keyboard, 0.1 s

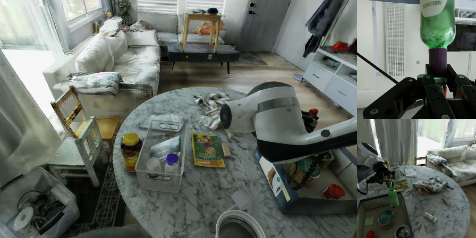R 462 333 454, 94 18 28, -28 0 96, 22. Camera 595, 3 63 78, 100 -5 0

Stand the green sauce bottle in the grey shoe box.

> f2 x22
